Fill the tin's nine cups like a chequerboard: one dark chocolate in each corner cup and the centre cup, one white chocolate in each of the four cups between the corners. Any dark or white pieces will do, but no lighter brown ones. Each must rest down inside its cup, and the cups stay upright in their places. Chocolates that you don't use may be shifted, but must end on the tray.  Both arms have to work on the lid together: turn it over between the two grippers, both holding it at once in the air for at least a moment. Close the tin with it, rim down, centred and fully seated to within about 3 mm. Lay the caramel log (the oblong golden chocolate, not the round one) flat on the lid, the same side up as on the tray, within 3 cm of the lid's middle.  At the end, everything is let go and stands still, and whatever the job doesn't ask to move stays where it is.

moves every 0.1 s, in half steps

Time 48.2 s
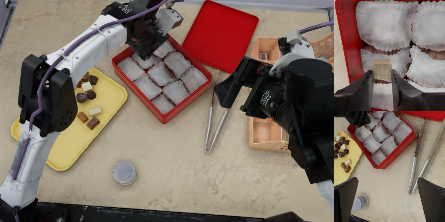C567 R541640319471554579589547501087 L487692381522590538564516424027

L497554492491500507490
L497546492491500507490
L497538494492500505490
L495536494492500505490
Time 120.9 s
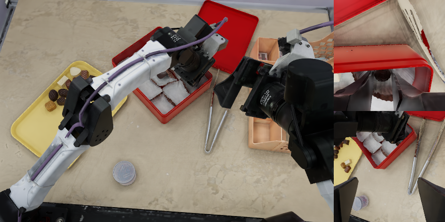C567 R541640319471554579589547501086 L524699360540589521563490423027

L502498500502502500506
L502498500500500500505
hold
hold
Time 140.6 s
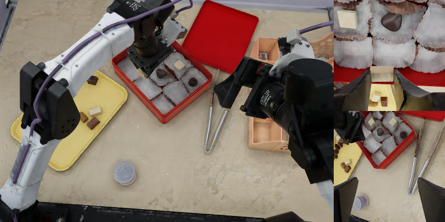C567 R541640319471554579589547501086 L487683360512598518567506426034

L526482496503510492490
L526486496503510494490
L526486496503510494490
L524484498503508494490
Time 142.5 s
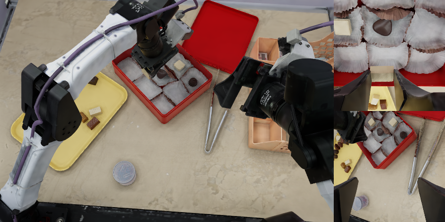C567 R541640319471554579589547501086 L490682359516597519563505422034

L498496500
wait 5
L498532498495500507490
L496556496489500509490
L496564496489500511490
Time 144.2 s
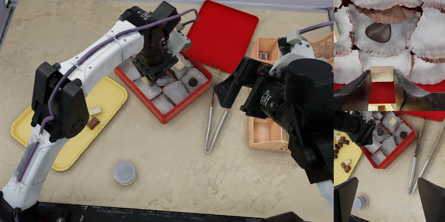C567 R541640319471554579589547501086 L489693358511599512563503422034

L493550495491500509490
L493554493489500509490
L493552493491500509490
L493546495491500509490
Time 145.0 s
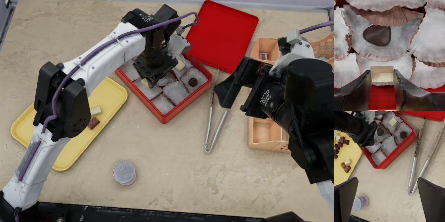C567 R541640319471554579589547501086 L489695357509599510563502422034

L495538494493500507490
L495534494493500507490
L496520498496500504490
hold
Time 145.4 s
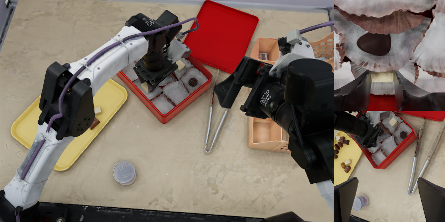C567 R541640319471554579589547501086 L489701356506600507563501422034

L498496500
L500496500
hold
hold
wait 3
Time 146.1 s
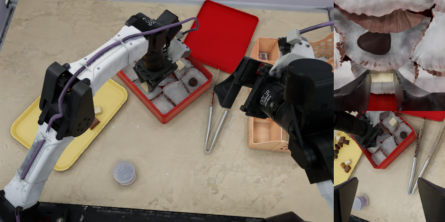C567 R541640319471554579589547501086 L488700356506600507563502422034

L498498500500500500514
L500498500500500500506
L500500500500500500505
hold
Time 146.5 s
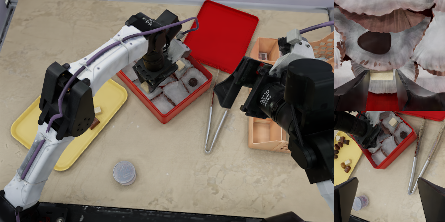C567 R541640319471554579589547501086 L488700356506600507563502422039

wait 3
L502466504506500495500
L505432506513500491500
L507390509521500484500
L509348511528500477500
L491326515534498473500
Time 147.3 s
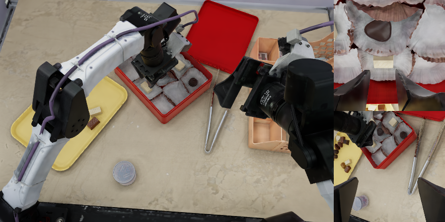C567 R541640319471554579589547501086 L489693357509599511563503422039

L471328513534496473500
L442380503526494481509
L422430505519494488509
L410470506513494493507
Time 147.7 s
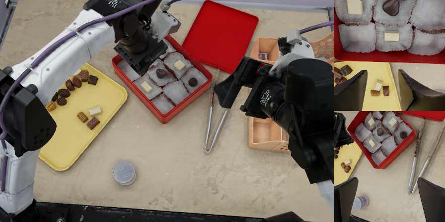C567 R541640319471554579589547501086 L481672356518595524566507425048

L410488508510496495500
L414490508512496495500
L420484506513498493500
L420480504513498493500
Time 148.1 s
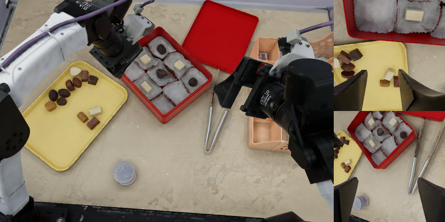C567 R541640319471554579589547501086 L465673355514596525570508429048

L418480502513500493500
L420484502513500493500
L417488498511500493500
L419490498509500493500
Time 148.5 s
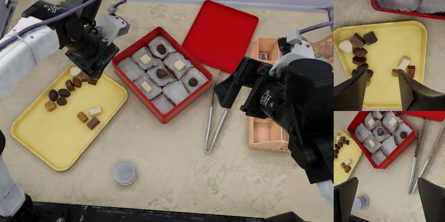C567 R541640319471554579589547501086 L450673355513595527572510432048

L422490499509500493500
L421494497509502493500
L421500493509502493500
L421502493509502493500
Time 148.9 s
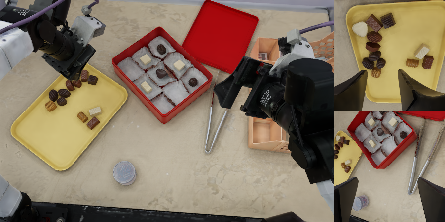C567 R541640319471554579589547501086 L436673354511595529575511435048

L429518495508502495500
L438536498508504495500
L452546499506506495500
L474554500503506494500
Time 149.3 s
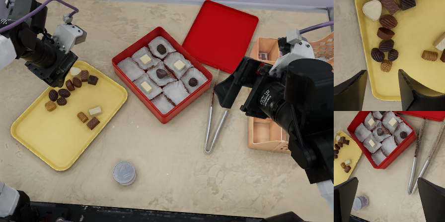C567 R541640319471554579589547501086 L425679352509596528577511437048

L495546507503506494500
L509546509503508494500
L511548507499508494500
L510552503497506494500
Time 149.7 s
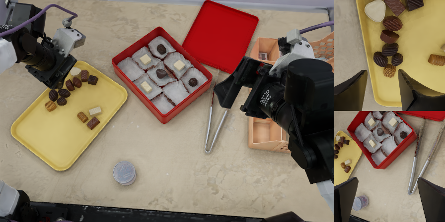C567 R541640319471554579589547501086 L423684353510595528576511436048

L510548499495506494500
L510540497495504494500
L510536497495504494500
L510536495493504495500
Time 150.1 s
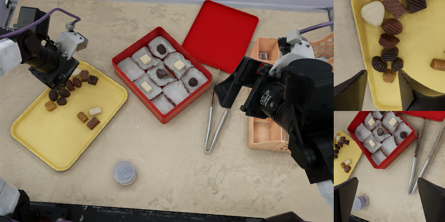C567 R541640319471554579589547501086 L423688353509596526576510436048

L510536495493504495500
L510534495493504495500
L510524497497504494500
L510516497499504494500
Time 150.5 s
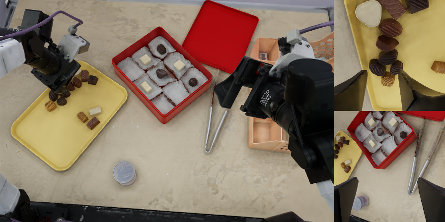C567 R541640319471554579589547501086 L423691353509597523576508436048

L510512499501504494500
L510512497499504494500
L510512497499504494500
L508512495499504494500
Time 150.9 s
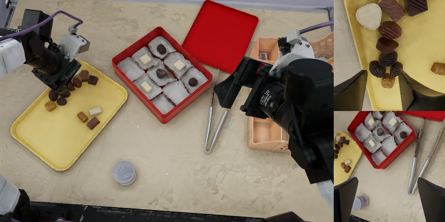C567 R541640319471554579589547501086 L424691353510597524576508435048

L505510493
L501508494
hold
hold
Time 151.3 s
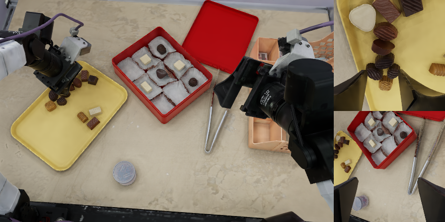C567 R541640319471554579589547501086 L425693353513597523575506434048

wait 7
L502510500496500500500
L502520500494500501500
L502526500492500501500
L504526502492500501500
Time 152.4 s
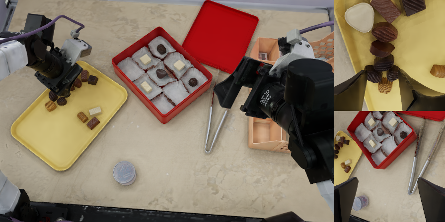C567 R541640319471554579589547501086 L424696352512597520575504434048

L505516506
L505512508496500500500
L505510510
L505512512496500500500
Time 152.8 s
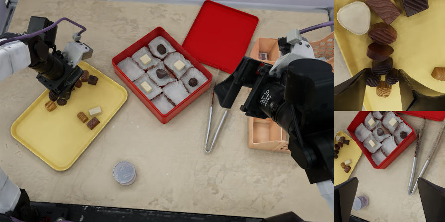C567 R541640319471554579589547501086 L424698351512598517575503434048

L505512512
L505510510
L505496512
L505490514
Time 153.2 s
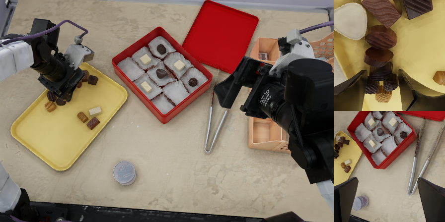C567 R541640319471554579589547501086 L424701351512598515575501434048

L505490514
L505490514
L505490514
L505492510
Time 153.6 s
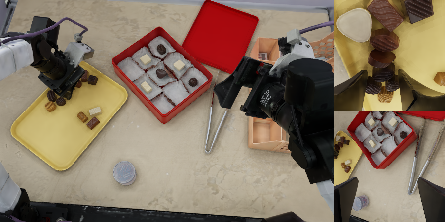C567 R541640319471554579589547501086 L424700353512598516575502434048

L502496502
hold
L500502496
hold
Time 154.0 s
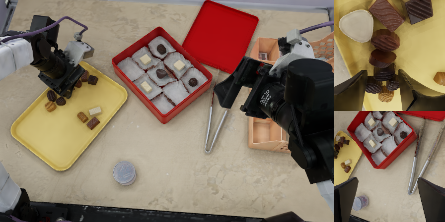C567 R541640319471554579589547501086 L424700353512598516575502434048

hold
hold
hold
hold
L500498500500500500460
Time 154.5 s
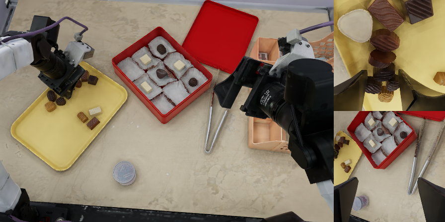C567 R541640319471554579589547501086 L424700353512598515575502434042

L500498500500500500460
L500498500500500500471
L500498502502500500476
L500498502502500500476
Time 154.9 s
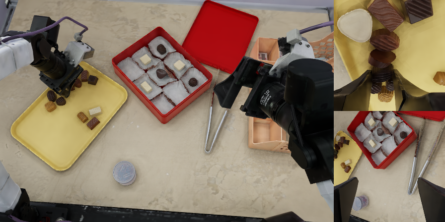C567 R541640319471554579589547501086 L424700352512598515575501434032

L500498502502500500476
L500464502510500499490
L500428500520500498490
L509386505520500498490
L519352506518502498490
L541372510512502501490
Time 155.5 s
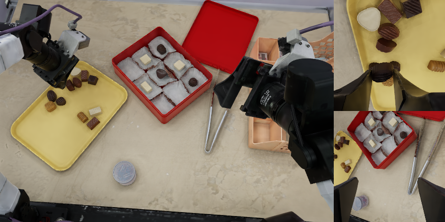C567 R541640319471554579589547501086 L426685356513596524575507434032

L562406514508504503490
L573442503503504506490
L575470505501504508490
L574488515501502510490
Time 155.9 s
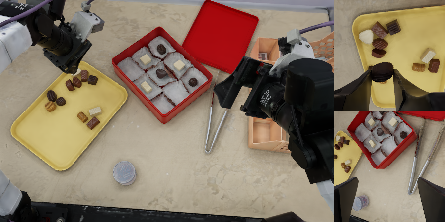C567 R541640319471554579589547501086 L437674359515595529572510431032

L574504523501500512490
L548510516501498510490
L550504519503498510490
L552498523507498509490
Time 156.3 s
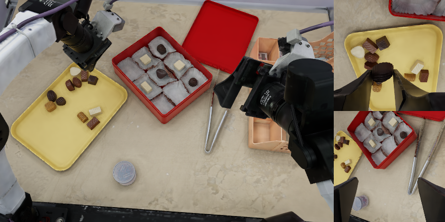C567 R541640319471554579589547501086 L449675362513595528570512429032

L572494535511500509490
L558500523509500507490
L558504519505500508490
L554502523507500509490
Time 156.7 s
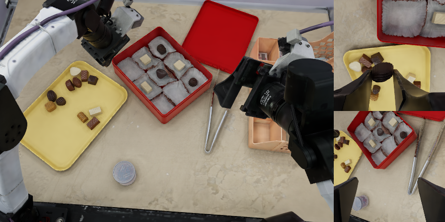C567 R541640319471554579589547501086 L460675366512594531568515428032

L567498534509500509490
L554502523507500509490
L549510513503500510490
L535514511503500510490
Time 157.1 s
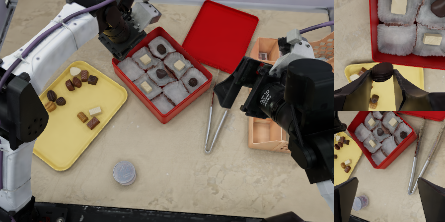C567 R541640319471554579589547501086 L470675370511594533566518427032

L532512517503498510490
L531514513503500510490
L527512510503500510490
L515508505503500508490
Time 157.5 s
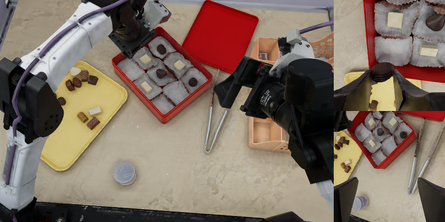C567 R541640319471554579589547501086 L475677372510594534564520426032

L506510501501498508490
L502512504501498508490
L503516506501498508490
L502522504499498508490
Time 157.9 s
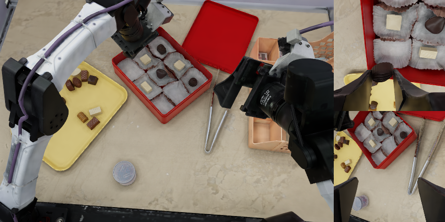C567 R541640319471554579589547501086 L476678373508594533564520426032

L504522500499498508490
L504518502501498506490
L504510502503500506490
L502504502
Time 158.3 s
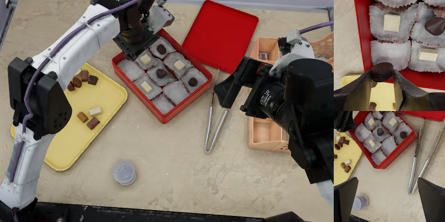C567 R541640319471554579589547501086 L476681373507595531564519426032

L502504502503500506490
L502504502
L502502502
hold
hold
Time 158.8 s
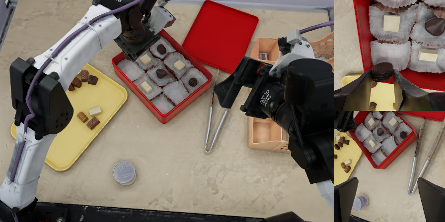C567 R541640319471554579589547501086 L477681373506595532564521426032

hold
hold
L498500504
hold
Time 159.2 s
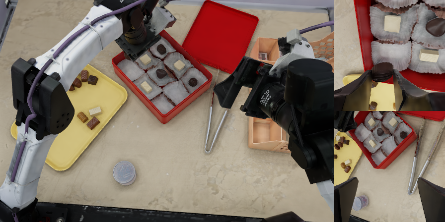C567 R541640319471554579589547501086 L477681373505594532563522426032

hold
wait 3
L496530496494500503490
L495552494490498505490
L495560494489498507490
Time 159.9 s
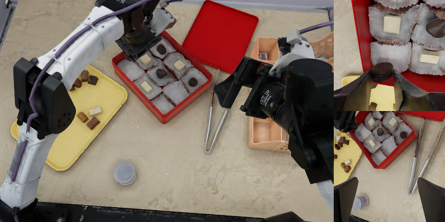C567 R541640319471554579589547501086 L477684373504595531563522426032

L493568493489500507490
L493560493489500507490
L493546495492500505490
L495542494492500505490
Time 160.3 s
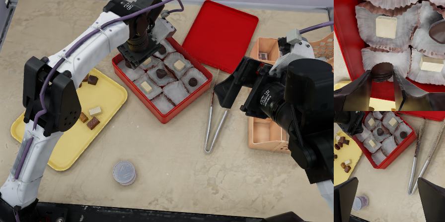C567 R541640319471554579589547501086 L476692372500597526563520425032

L495538494492500505490
L496530496494500503490
L496524496
L496518498498500502490
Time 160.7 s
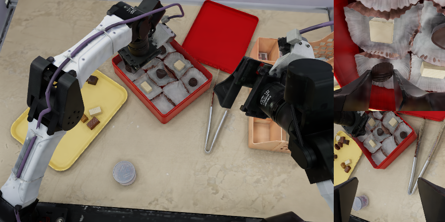C567 R541640319471554579589547501086 L476696371498597523562519424032

L496518498496500502490
L494524497
L493526495
L496518496
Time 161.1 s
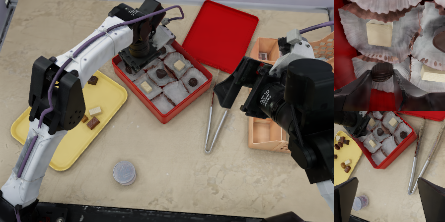C567 R541640319471554579589547501086 L476698371498598522562519424032

L496512498
L496512496
L496510496
L496512496
L494512497
L494510497
L496506496
